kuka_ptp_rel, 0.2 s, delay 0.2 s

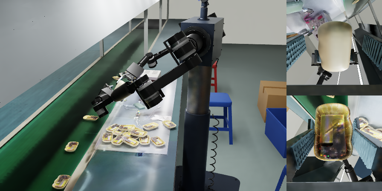R joints -30 55 -74 150 30 54, 560 26 191, 22 88 -41, -88 -1 -48, 59. L joints 37 67 -38 4 -65 155, 575 54 162, 11 -98 -15, 87 2 50, 84. Torso joints 297. Base. Camera -330 1820 851, 36 -87 -34, -93 -38 0

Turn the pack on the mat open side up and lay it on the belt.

R: PTP_REL {A1 3.46, A2 3.97, A3 6.47, A4 -9.82, A5 4.91, A6 0.35}
R: GRIP(53.9)
L: PTP_REL {A1 -0.46, A2 -4.59, A3 -2.58, A4 0.00, A5 -2.06, A6 -0.36}
L: GRIP(84.1)
SET_base({forward 0.0, left 0.0, turn_left -0.05})
